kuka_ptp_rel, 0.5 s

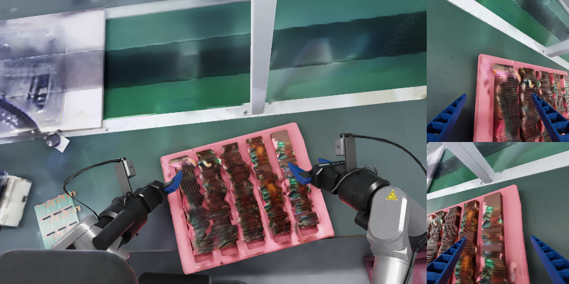R joints 1 -44 -16 -83 92 -65 57, 374 -361 86, 53 51 -68, 23 -85 -47, 101. L joints -4 22 -46 -127 -9 69 11, 323 19 91, 63 -27 -73, 25 -82 52, 101. Camera 155 -200 987, 30 10 -95, 2 -100 -9

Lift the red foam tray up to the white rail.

R: PTP_REL {A1 -0.09, A2 0.10, A3 0.05, A4 0.39, A5 -0.02, A6 0.03, A7 -0.36}
L: PTP_REL {A1 -0.51, A2 -0.14, A3 -0.86, A4 -0.33, A5 2.40, A6 2.20, A7 1.15}
